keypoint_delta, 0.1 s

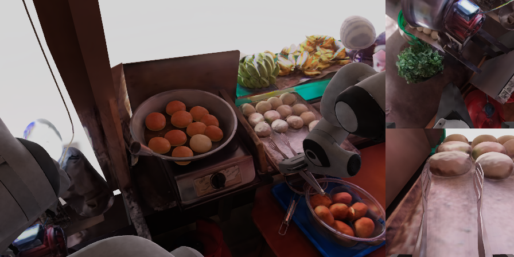R 381 941 865, -38 63 68, 88 3 47, 55. L -307 576 342, 1 100 0, 50 0 87, 78. Camera 983, 0 67 74, 100 0 0

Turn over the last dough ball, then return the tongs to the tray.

R500497499504500502496500498 L500500500
